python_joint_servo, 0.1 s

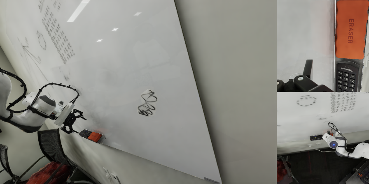R joints 9 25 3 -108 -44 149 -10, 709 105 331, 44 -27 -86, -70 49 -51, 88. Camera -10 -501 614, 95 22 -23, 13 -93 -34
arm.servo_j([0.159, 0.430, 0.053, -1.885, -0.772, 2.592, -0.176])
arm.gripper.move(0.088)

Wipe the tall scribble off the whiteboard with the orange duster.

arm.servo_j([0.143, 0.382, 0.077, -1.943, -0.729, 2.565, -0.228])
